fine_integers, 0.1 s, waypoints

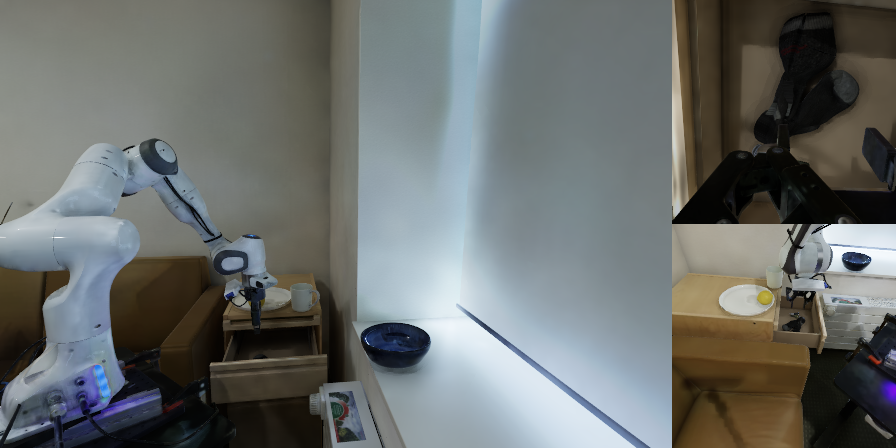R 544 93 189, 4 0 -100, 66 75 3, 59. Camera -199 -850 737, 78 61 -14, 61 -79 0
54445,9251,18886,10994,29058,233,5929

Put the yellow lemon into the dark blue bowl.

54699,11764,25272,7905,29493,174,8842
